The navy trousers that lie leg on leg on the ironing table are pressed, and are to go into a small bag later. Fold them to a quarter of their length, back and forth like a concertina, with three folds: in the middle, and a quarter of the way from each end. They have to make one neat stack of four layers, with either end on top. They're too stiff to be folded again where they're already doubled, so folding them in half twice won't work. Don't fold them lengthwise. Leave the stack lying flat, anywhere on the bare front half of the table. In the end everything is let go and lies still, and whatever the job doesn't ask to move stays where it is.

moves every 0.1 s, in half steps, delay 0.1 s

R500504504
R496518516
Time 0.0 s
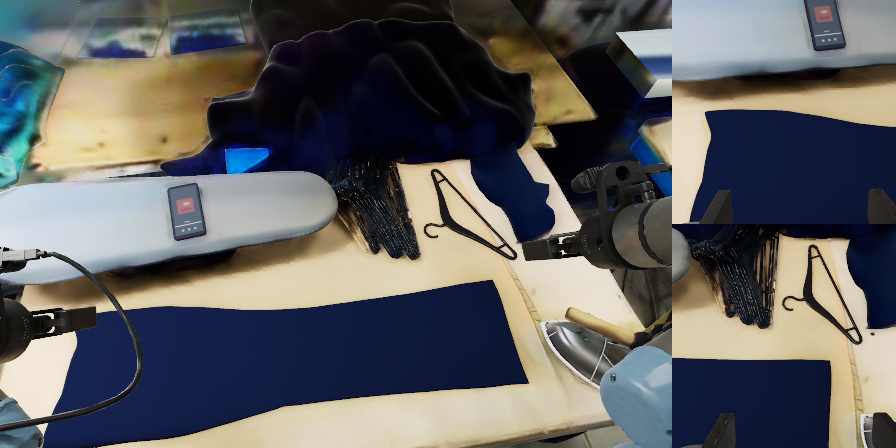C555 R584648340490587548598501519087 L400649310495588547599499513087

R492540533
R491564549
R491584561500502500500
R495604568
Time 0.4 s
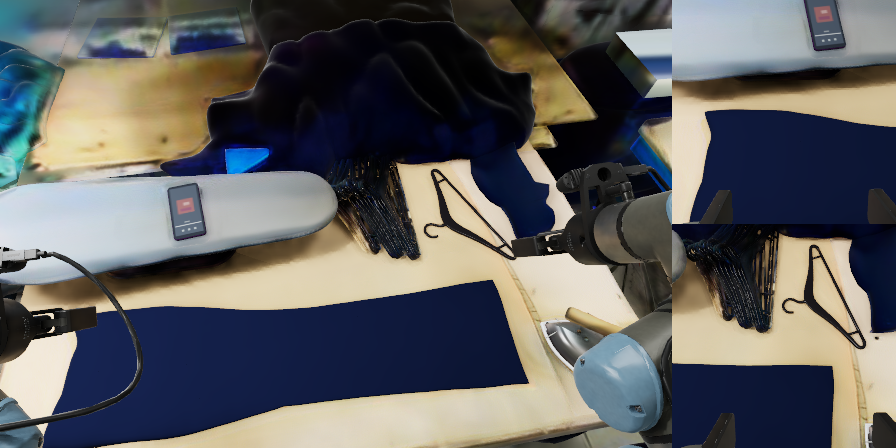C555 R583655346490587548598501519087 L400649310495588547599499513087

R500622570500504500500
R509640567
R516652558500504498500
R525662545
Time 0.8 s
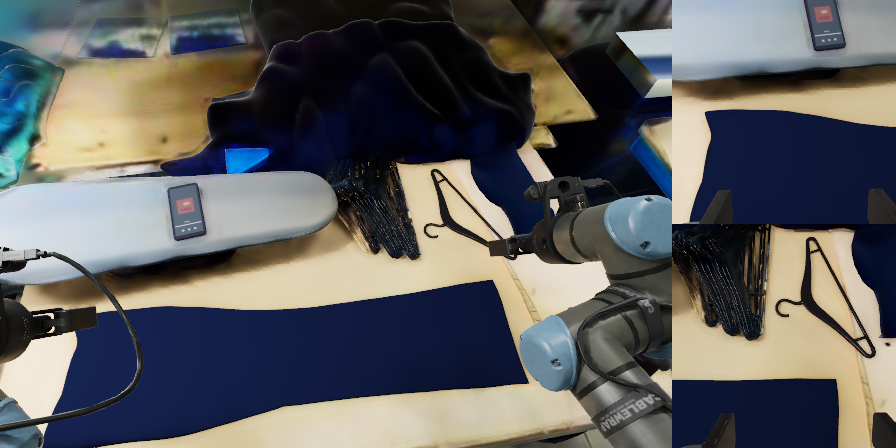C555 R583677358491587549599501517087 L400649310495588547599499513087

R533664530500504498500
R543662515
R547658497500504500500
R550650481
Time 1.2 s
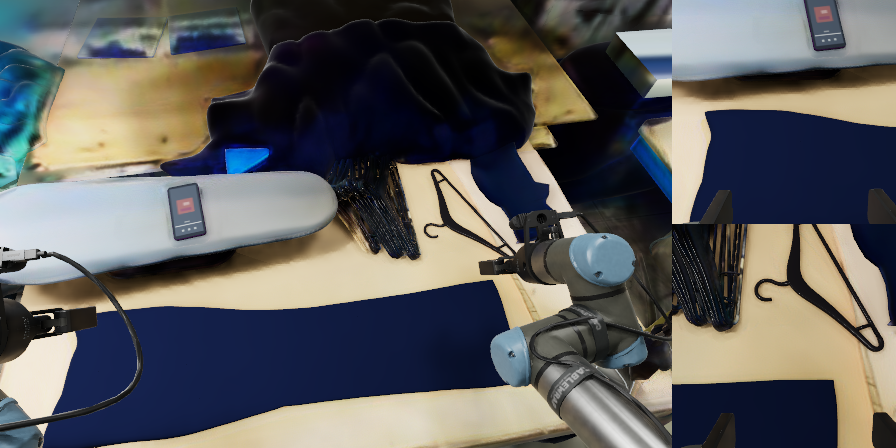C555 R588703364492587549599500515087 L400649310495588547599499513087

R550638467500504500500
R549622457
R546606451500504500500
R542588448
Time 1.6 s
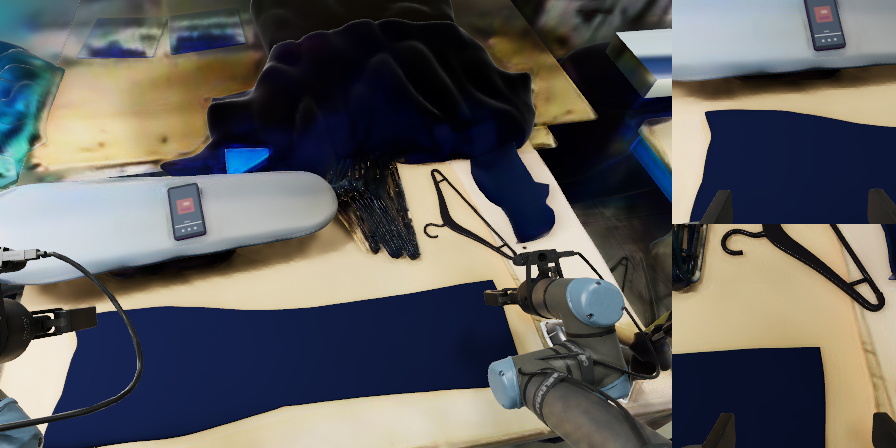C555 R598730358493587550599500513087 L400649310495588547599499513087

R536570450
R529554455500502500500
R522538464
R513522477
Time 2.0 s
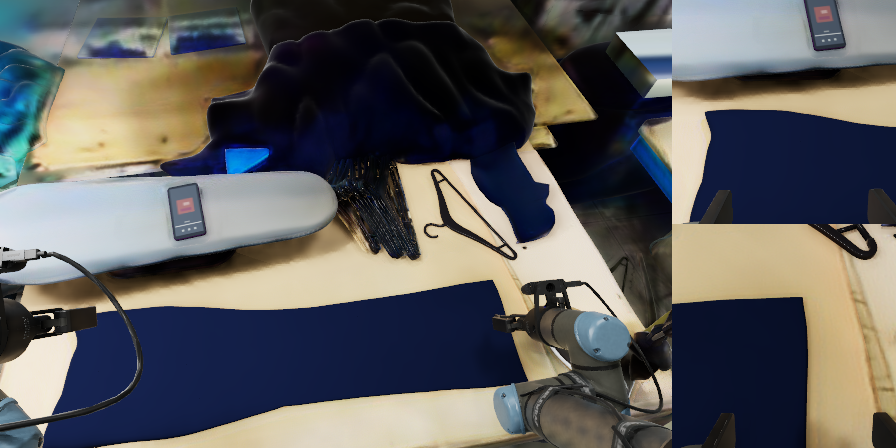C555 R604743349494586550599500512087 L400649310495588547599499513087

R505508490
R500504498
hold
hold
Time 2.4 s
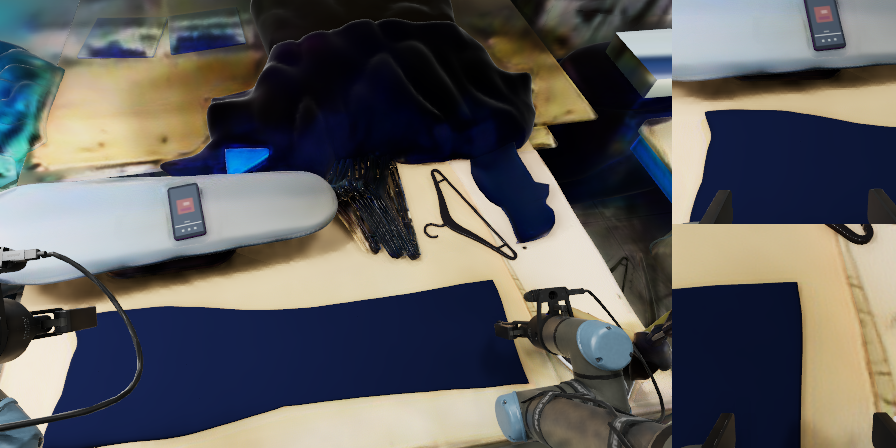C555 R605745347494586550599500511087 L400649310495588547599499513087

hold
hold
R500502500500500500460
R500504500500500500460
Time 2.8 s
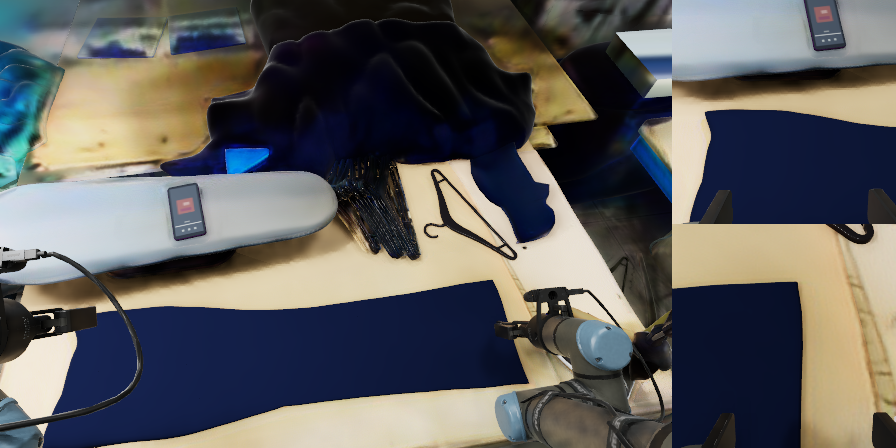C555 R605745347494586550599500511086 L400649310495588547599499513087

R500506500500500500460
R500506498498500498469
R500506498498500498484
R500504498500500500494
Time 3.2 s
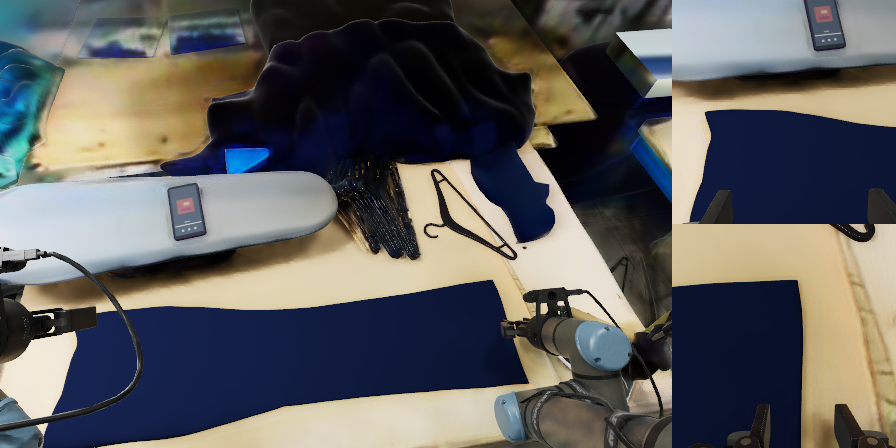C555 R605746347495587550599500511042 L400649310495588547599499513087

R500504500
hold
R500506500
R500506500
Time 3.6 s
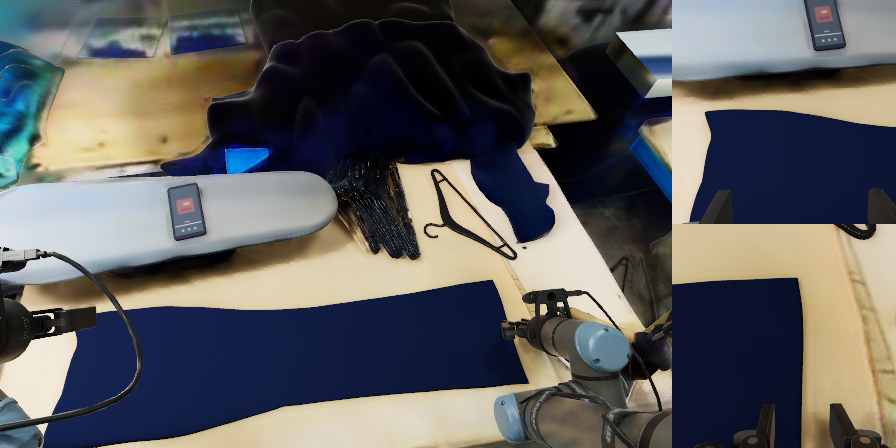C555 R605746347494586550599500511039 L400649310495588547599499513087

R500506500
hold
R500504500
R500506500
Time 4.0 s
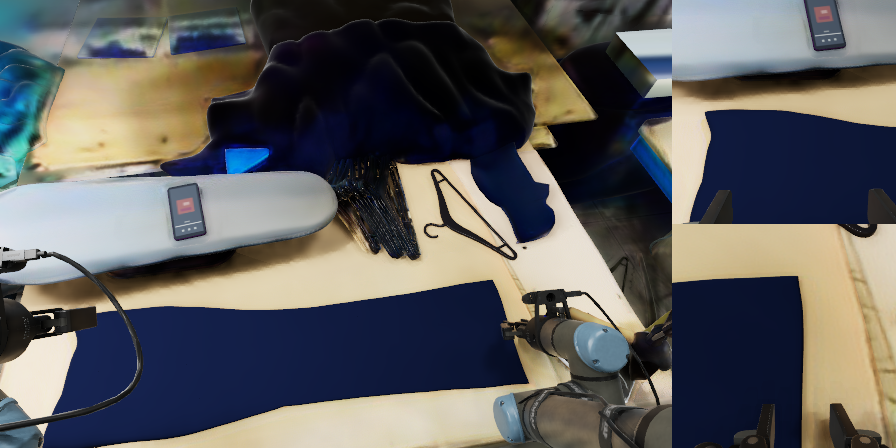C555 R605747347494586550599500511039 L400649310495588547599499513087

R500506500
R500506498
R500506498
R502504498
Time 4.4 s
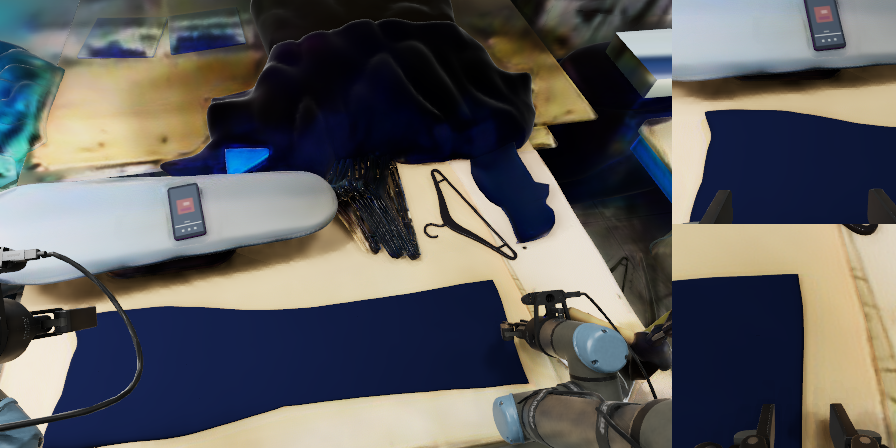C555 R605748347494586550599500511039 L400649310495588547599499513087

R502504500
R500504500
R500506502
R500506500
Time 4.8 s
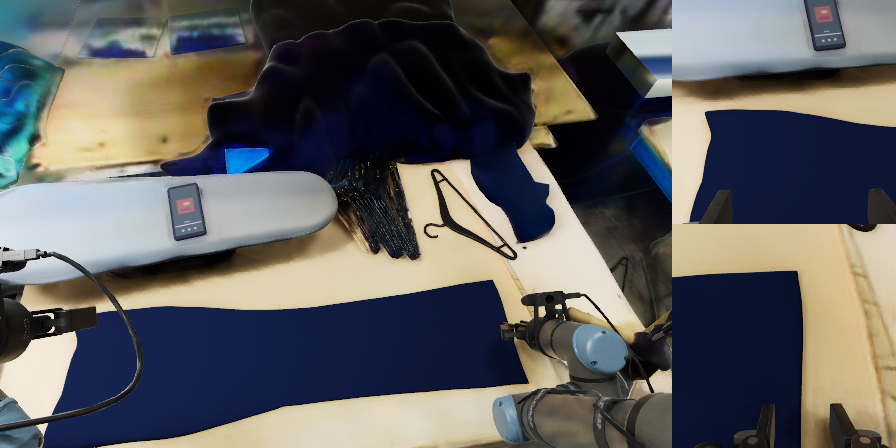C555 R605749347494586550599500511039 L400649310495588547599499513087

R500506500
hold
R500504500
R500504500
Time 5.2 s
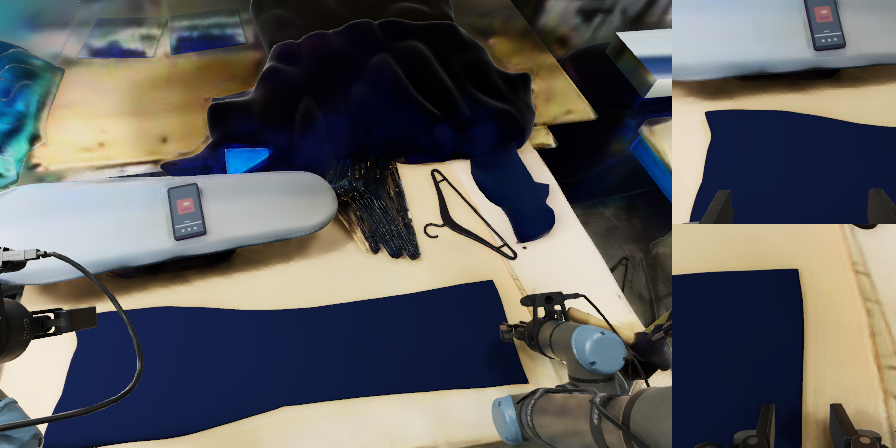C555 R605750347494586550599500511039 L400649310495588547599499513087

R500506500
R500506500
R500506500
hold
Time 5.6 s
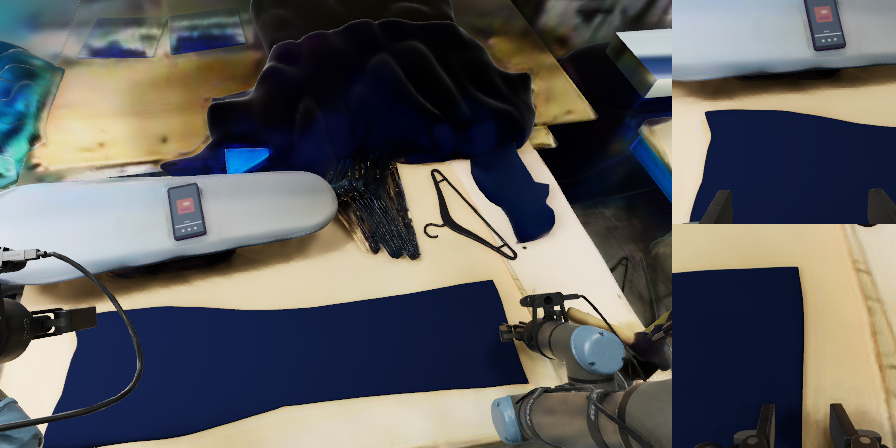C555 R605751347494586550599500511039 L400649310495588547599499513087

R500504500
R500504500
R500506500
R500506500
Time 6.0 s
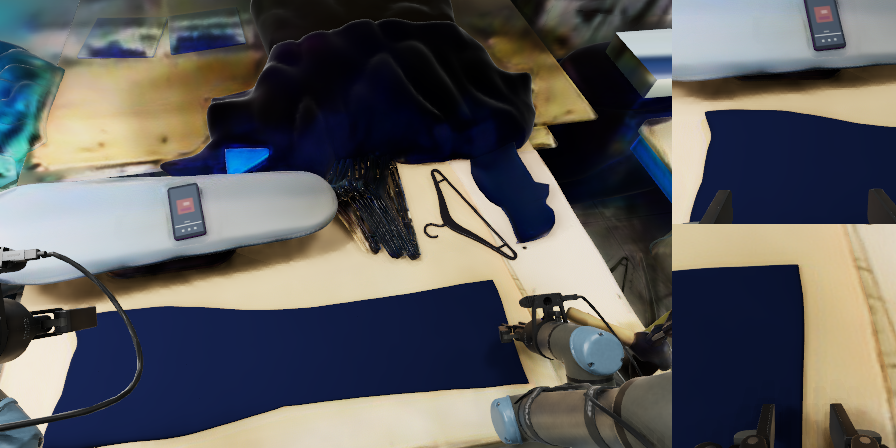C555 R605751347494586550599500511039 L400649310495588547599499513087

R500506498
R500504498
R500504500
R500504500
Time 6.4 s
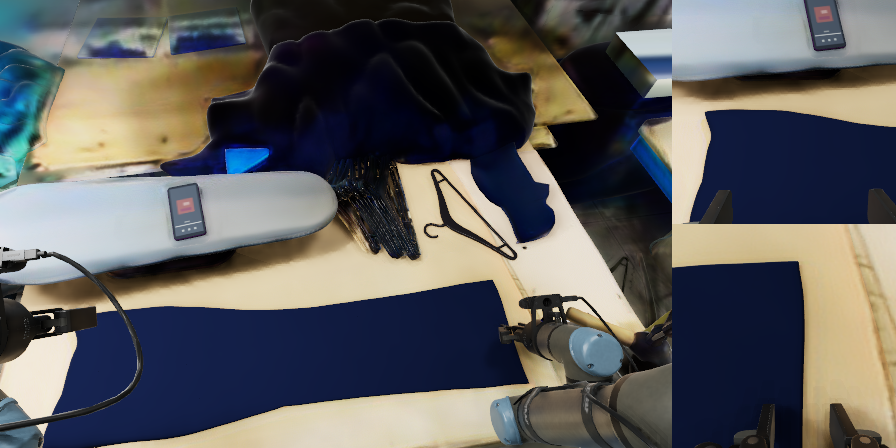C555 R605752347494586550599500511039 L400649310495588547599499513087

R500506500
R500506500
R500500500
R500500500
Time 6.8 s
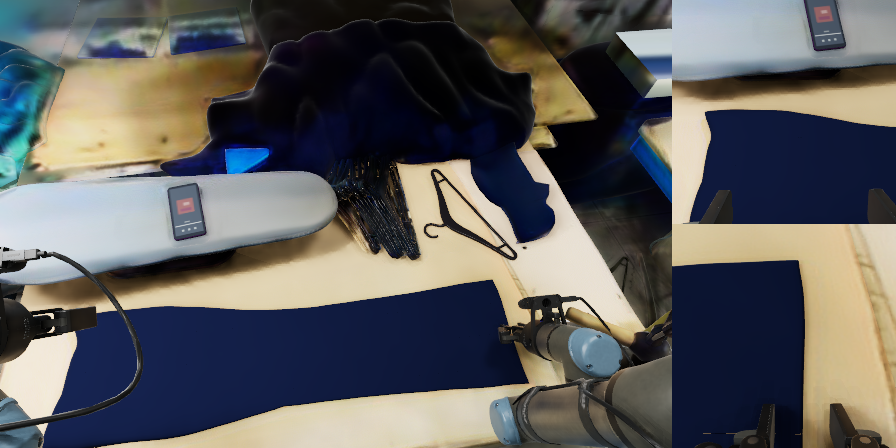C555 R605753347494586550599500511039 L400649310495588547599499513087

R500498500
hold
hold
hold
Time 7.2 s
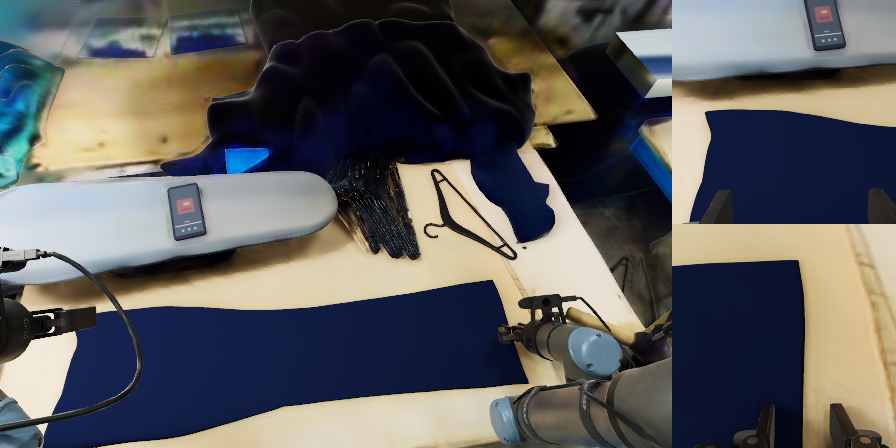C555 R605753347494587550599500511039 L400649310495588547599499513087

R500498500502500500460
R500498500502500500460
R500498500500500500462
R500500498498500500478
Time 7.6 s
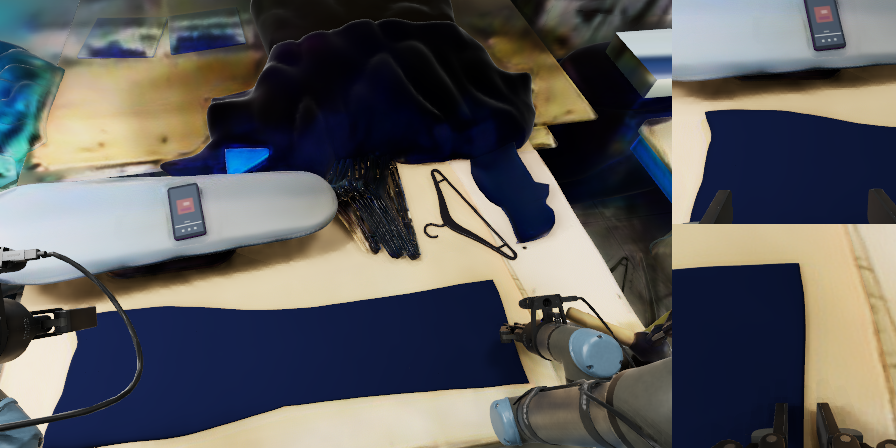C555 R605752347494586551599500511015 L400649310495588547599499513087

R500500498498500500491
R500498500500500500491
R500498500500500500491
hold
hold
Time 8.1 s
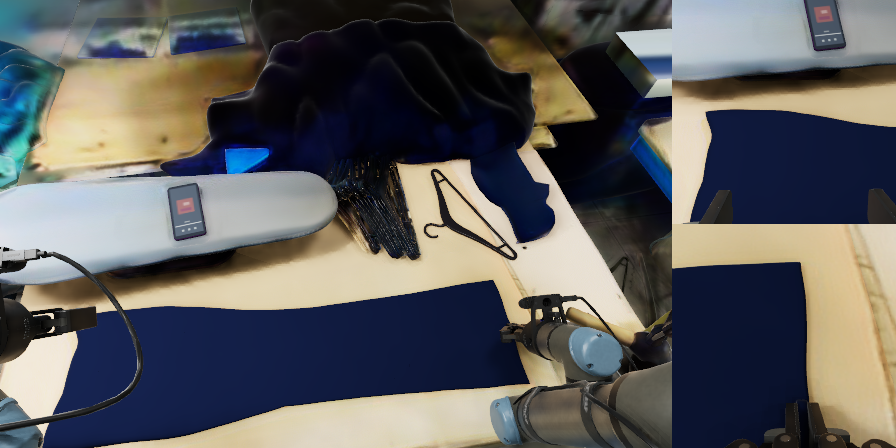C555 R605752347494586550599500511009 L400649310495588547599499513087

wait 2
R500486500
R500472500
R498444502
R496428502
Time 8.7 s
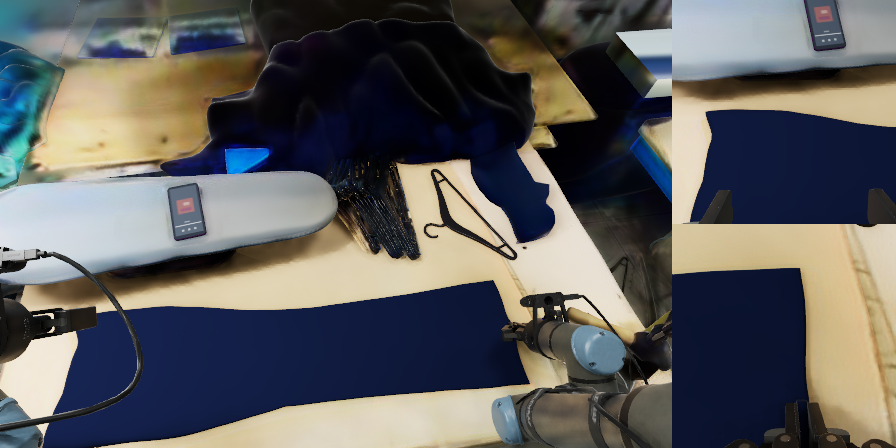C555 R605749347494587550599500511009 L400649310495588547599499513087

R492402501
R492392499
R488376501
R484370500
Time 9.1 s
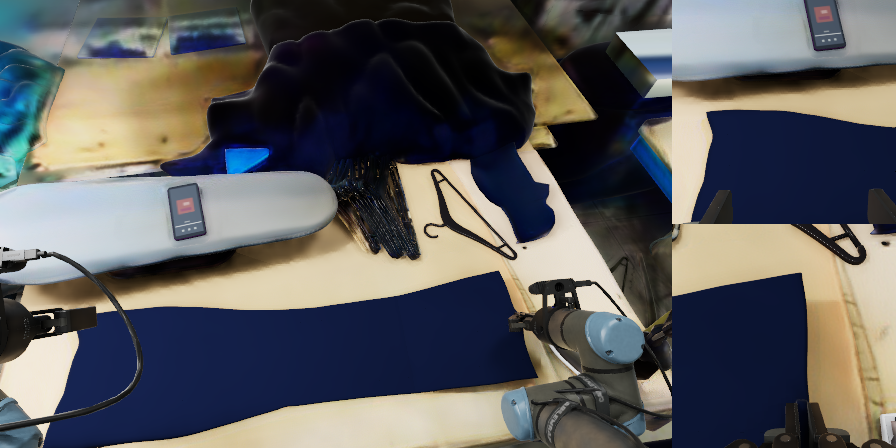C555 R604732346494587550599500511009 L400649310495588547599499513087

R478364500
R478366498
R474368497
R474368497
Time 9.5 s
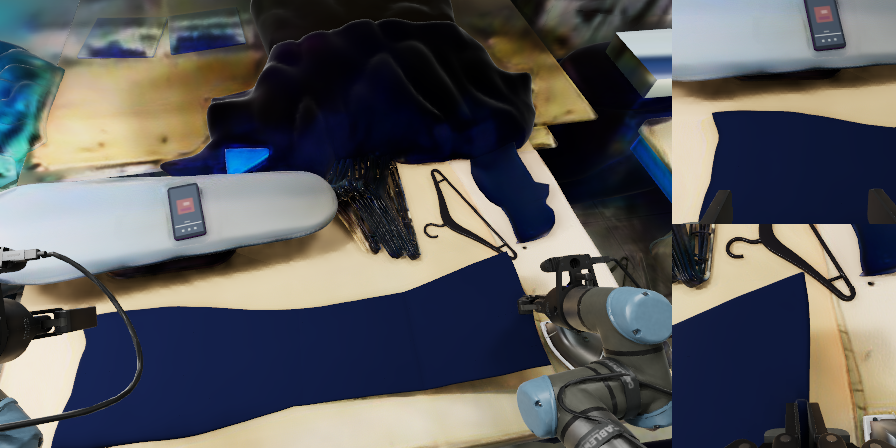C555 R601709346494587550599500511009 L400649310495588547599499513087

R470368497
R472366497
R472368497
R474366499
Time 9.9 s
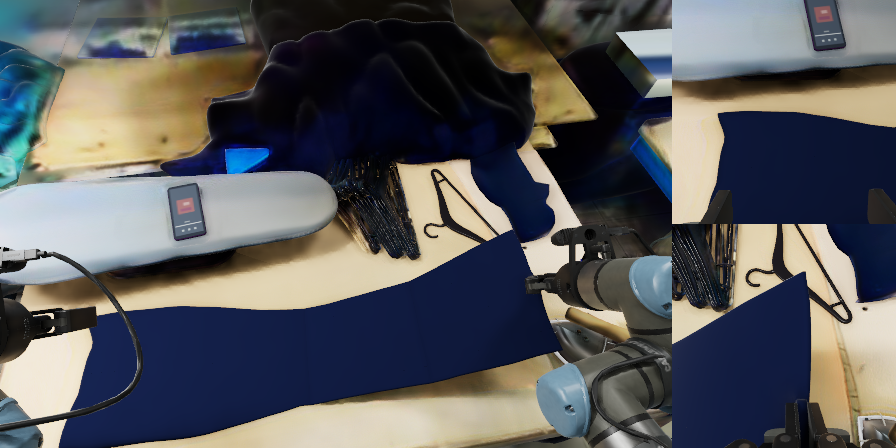C555 R596685345494587550599500511009 L400649310495588547599499513087

R474368497499500510491
R474368497498500522491
R478368498497500530491
R482368500497500532491
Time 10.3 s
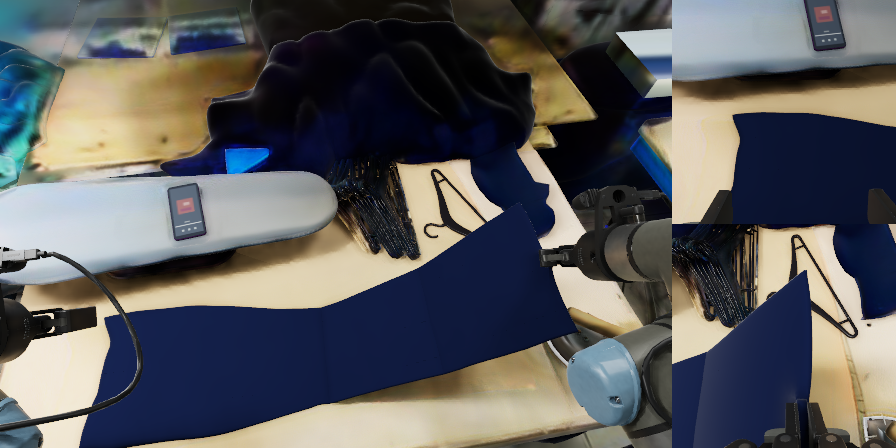C555 R591661345487586549599508511009 L400649310495588547599499513087

R486366500497500532491
R488366499497500532491
R492366499497500532491
R496368500497500530491
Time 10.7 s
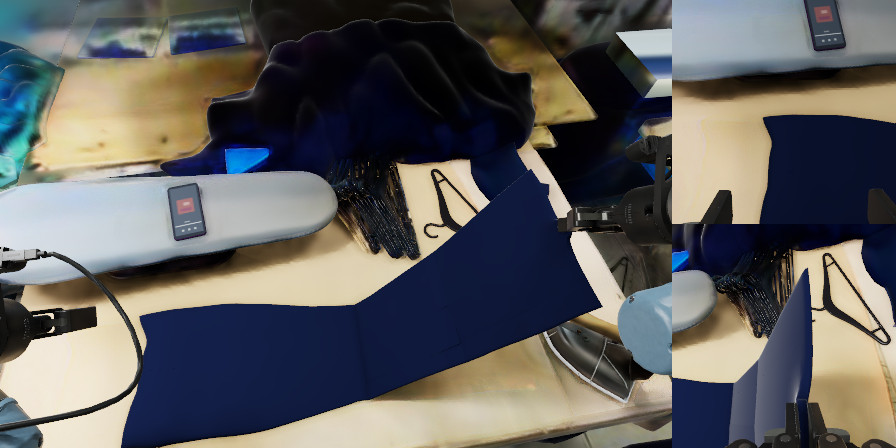C555 R588637345470583547595528511009 L400649310495588547599499513087

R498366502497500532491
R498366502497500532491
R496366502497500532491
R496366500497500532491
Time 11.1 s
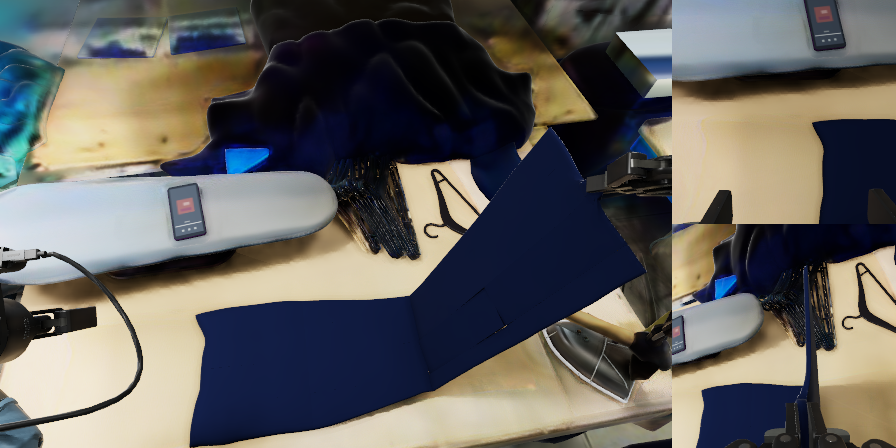C555 R588613344454576546588547510009 L400649310495588547599499513087

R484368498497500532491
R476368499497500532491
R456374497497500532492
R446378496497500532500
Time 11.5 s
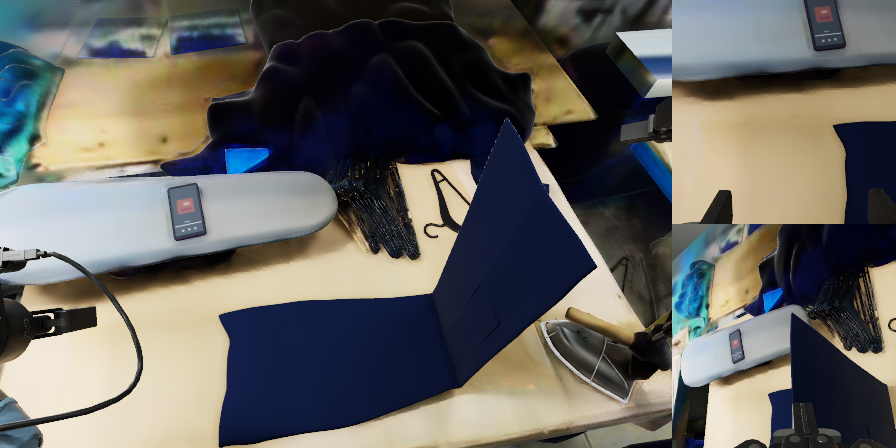C555 R584589344440567544577563509000 L400649310495588547599499513087

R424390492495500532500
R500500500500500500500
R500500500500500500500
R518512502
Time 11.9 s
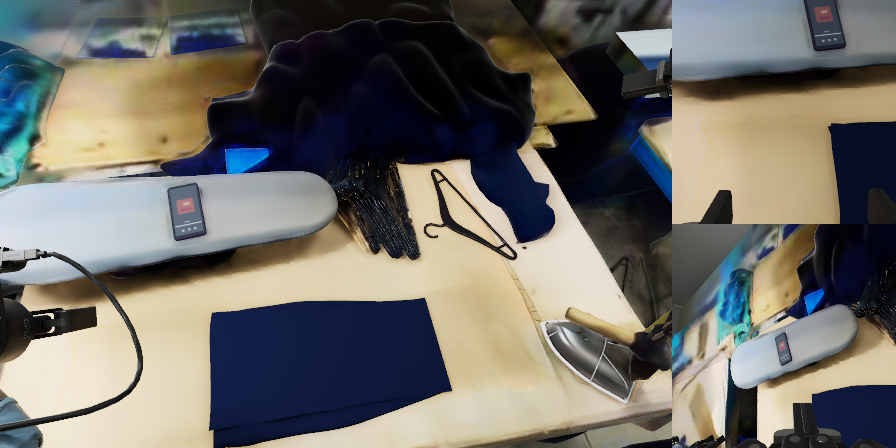C555 R575574343431558543567574507000 L400649310495588547599499513087

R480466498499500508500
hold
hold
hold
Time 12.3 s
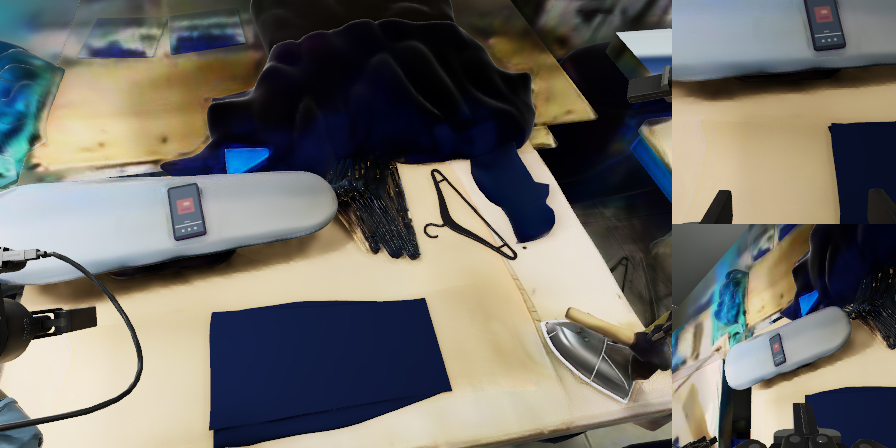C555 R578575343433560543569572508000 L400649310495588547599499513087

hold
R495508508
R483526528494498499500
R462556558486496497500
R436588590479494492500
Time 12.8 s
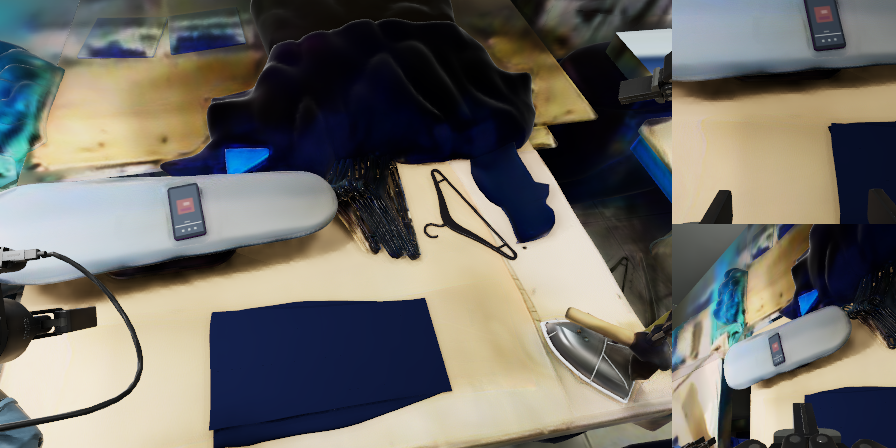C555 R576578346432561542569572507000 L400649310495588547599499513087

R406624611473492487500
R372652621470490483500
R334682619468488478500
R299706609469488472500
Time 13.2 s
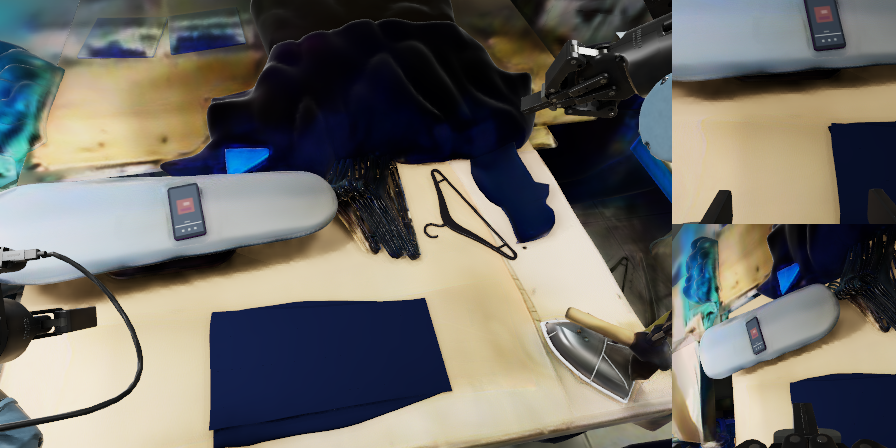C555 R558600365436572527575566499000 L400649310495588547599499513087

R360640563482492482500
R342652547482494478500
R310680528483492472500
R325664521485492474500
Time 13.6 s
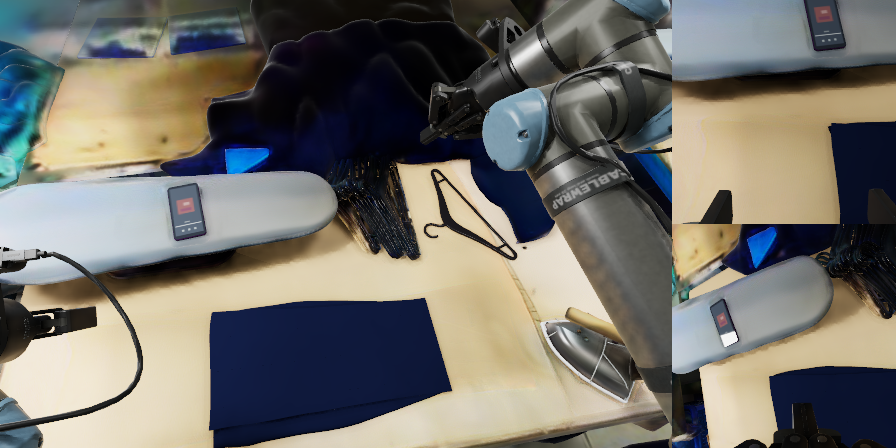C555 R528630378446583514583555495000 L400649310495588547599499513087

R321672497489492475500
R300694470493492471500
R318674468493492473500
R327672443497492472500
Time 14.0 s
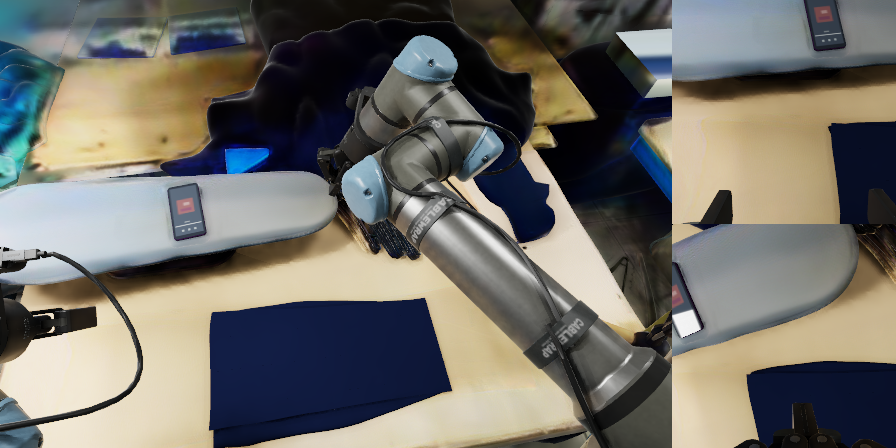C555 R492664376462592504592538497000 L400649310495588547599499513087

R322686416501492470500
R338666420501492474500
R359658406507492477500
R365662389509490477500
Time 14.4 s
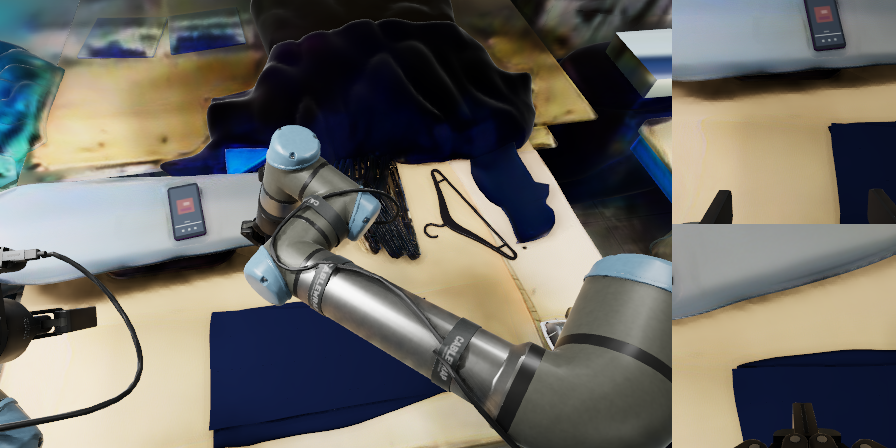C555 R464693364477597503597523501000 L400649310495588547599499513087

R378646396508492479500
R401632397510492483500
R412628388512492483500
R394662350516488480500
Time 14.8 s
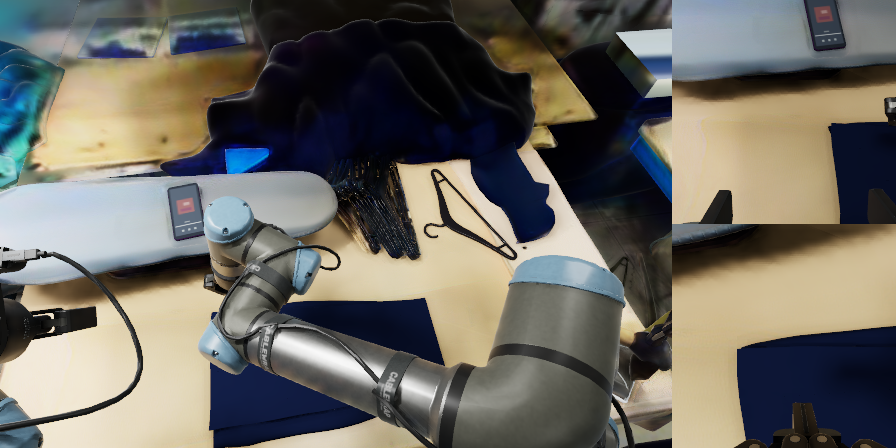C555 R443718345489599508599511508000 L400649310495588547599499513087

R425630375516492484500
R450596406513494491500
R470560442507496495500
R489526475
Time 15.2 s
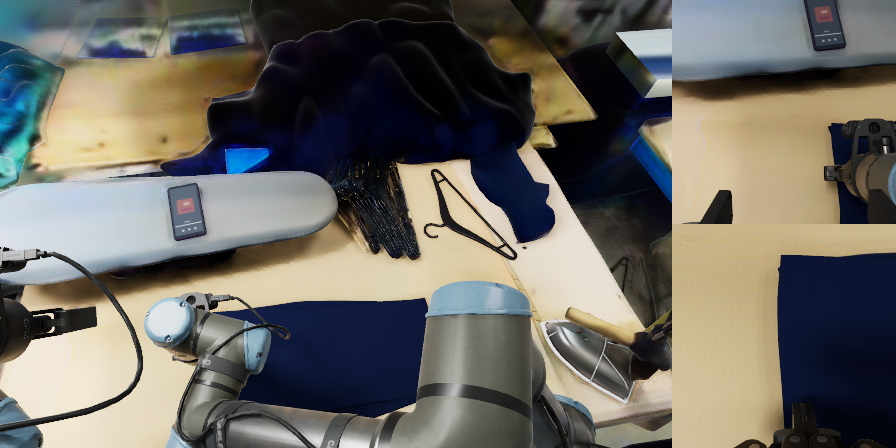C555 R430740324497599517599501514000 L400649310495588547599499513087

R497508494
hold
hold
hold
R500502502500502500539
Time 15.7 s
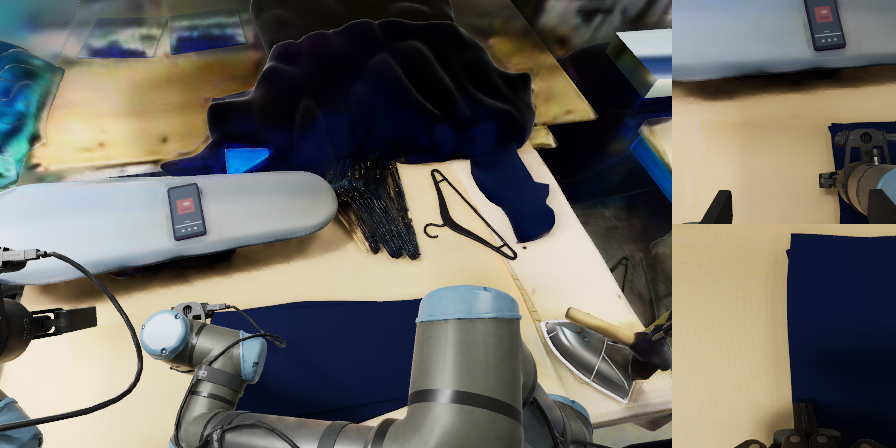C555 R429743322498599517599500514000 L400649310495588547599499513087

R498504502500502500539
R498506502500500500538
R500506502502500500526
R500506502502500500514
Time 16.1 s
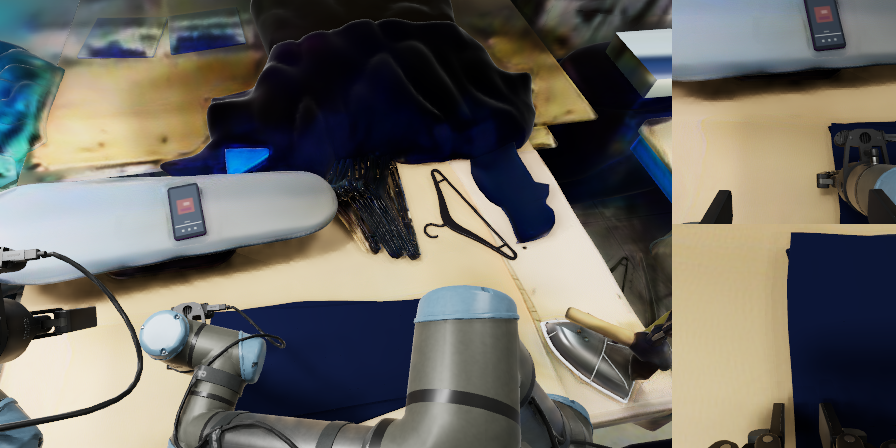C555 R429743322498599517599500514032 L400649310495588547599499513087

R502504502
R500504502
R498504502
R498506502
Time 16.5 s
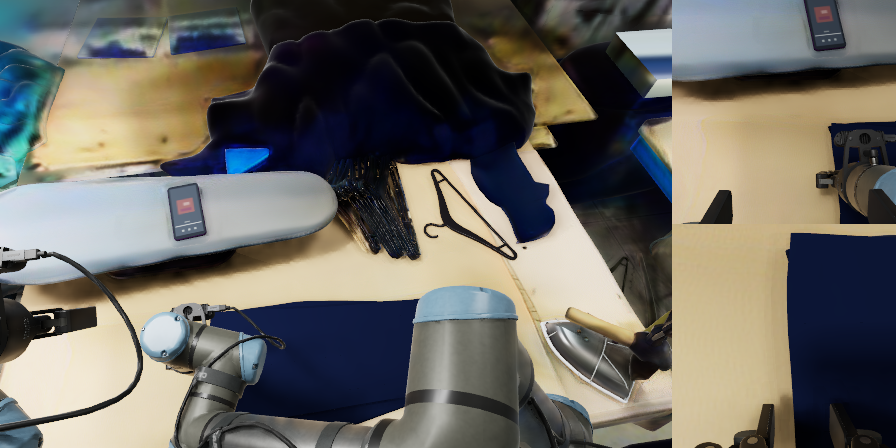C555 R429744322498598518599500513039 L400649310495588547599499513087

R498506504
R500506504
R500504504
R500502502
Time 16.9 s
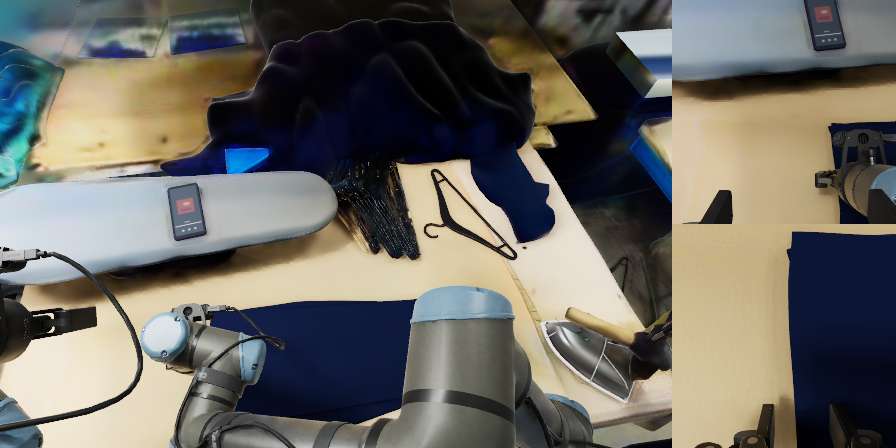C555 R428745323498598518599500513039 L400649310495588547599499513087

R500504500
R500506500
R500508500
R500508500
R500506500
